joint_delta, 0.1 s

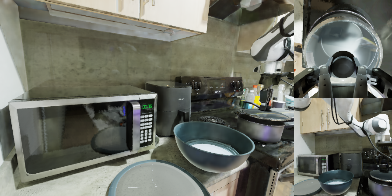R joints -15 19 -21 -99 7 116 -51, 535 -353 213, 0 0 -100, 25 -97 0, 44. Camera 161 477 375, 89 -42 -19, -42 -90 3

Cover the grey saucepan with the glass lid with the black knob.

R498513503534502475489460
